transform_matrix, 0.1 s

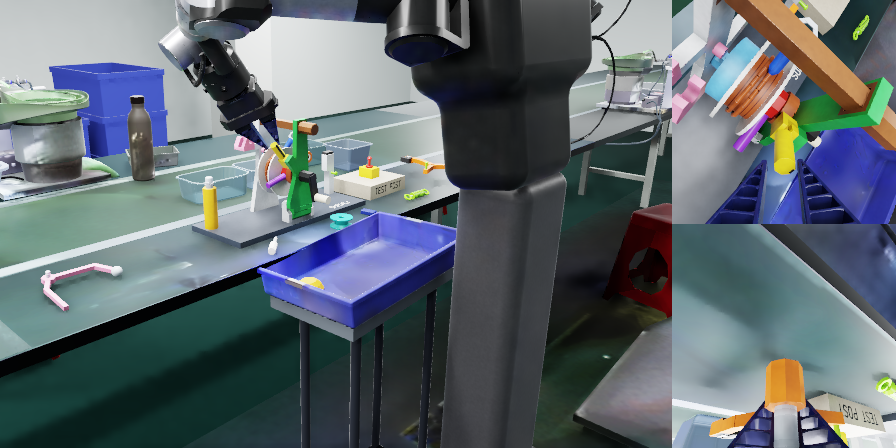R 350 -470 56, 39 33 -86, -67 74 -2, 14. L 421 136 198, 2 -64 -77, -73 -53 43, 25. Camera -569 1004 473, 64 -69 -33, -73 -68 1
right matrix: -0.635 -0.669 0.386 0.350 -0.584 0.743 0.327 -0.470 -0.505 -0.018 -0.863 0.056; gripper: 0.014
left matrix: 0.682 -0.731 0.019 0.421 -0.553 -0.533 -0.641 0.136 0.478 0.427 -0.767 0.198; gripper: 0.025

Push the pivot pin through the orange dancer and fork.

right matrix: -0.634 -0.669 0.388 0.351 -0.583 0.743 0.328 -0.470 -0.508 -0.019 -0.861 0.059; gripper: 0.000
left matrix: 0.683 -0.730 0.020 0.421 -0.552 -0.534 -0.640 0.136 0.478 0.426 -0.768 0.198
